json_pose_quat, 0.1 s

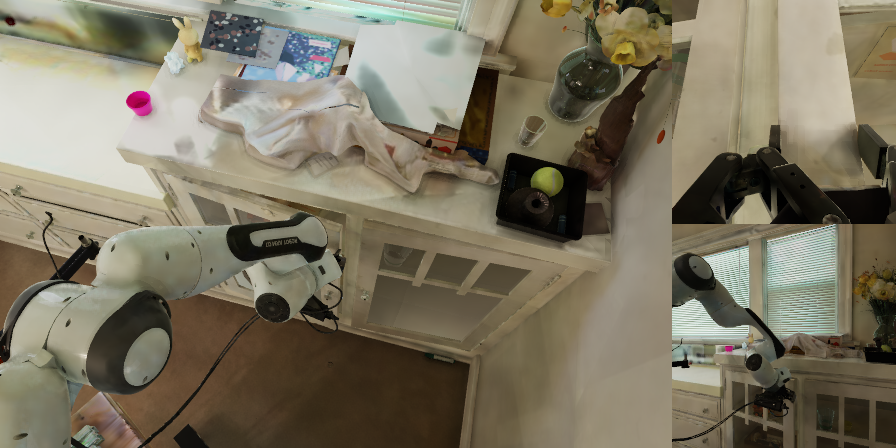R 712 172 -203, 67 25 -70, -36 93 -1, 59. Camera 385 -172 887, 32 31 -89, 69 -72 0
{"arm": {"position": [0.712, 0.172, -0.203], "rotation": [0.383, -0.168, 0.906, 0.067], "gripper": 0.059}}

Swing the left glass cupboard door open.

{"arm": {"position": [0.673, 0.160, -0.200], "rotation": [0.377, -0.139, 0.914, 0.058], "gripper": 0.019}}
